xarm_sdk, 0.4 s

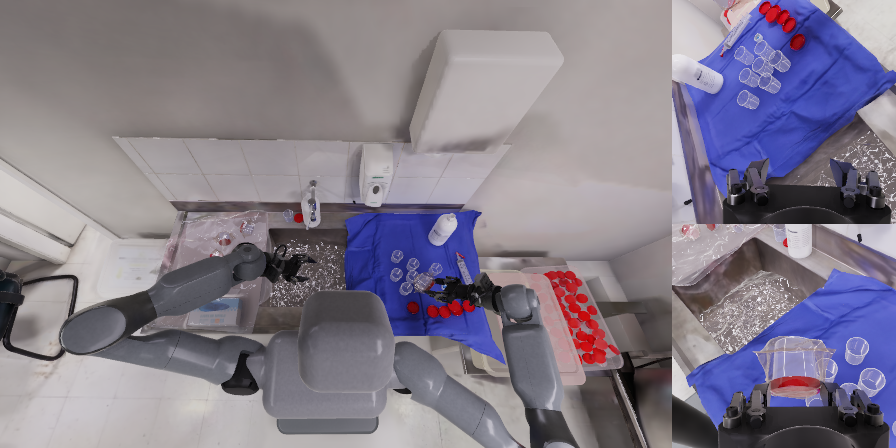R 267 -369 628, 35 52 -78, 75 -65 -9, 51. L 320 58 640, 18 -61 -77, -72 45 -52, 68. Camera -20 -11 1637, 47 -2 -88, 0 -100 2
right.set_servo_cartesian([266.7, -369.0, 627.7, -173.1, -37.9, 45.0])
right.set_gripper_position(489)
left.set_servo_cartesian([320.4, 58.4, 639.7, -145.8, -21.1, -135.4])
left.set_gripper_position(644)

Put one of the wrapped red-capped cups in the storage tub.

right.set_servo_cartesian([267.4, -370.2, 628.2, -173.5, -37.7, 45.1])
right.set_gripper_position(465)
left.set_servo_cartesian([331.9, 66.0, 635.0, -145.4, -19.6, -135.6])
left.set_gripper_position(651)
